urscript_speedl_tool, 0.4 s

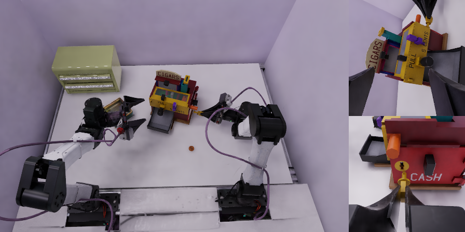R 147 872 536, -96 0 28, 28 -3 96, 8. L -120 746 465, 97 10 23, 3 86 -51, 86. Camera 958, 1 86 51, 100 -1 0

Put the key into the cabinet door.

speedl(in_tool([-0.001, 0.001, 0.007, 0.05, 0.01, -0.04]), a=5) # right
rq_move(255) # right
speedl(in_tool([0.000, 0.000, 0.000, 0.00, 0.00, 0.00]), a=5) # left
rq_move(0) # left
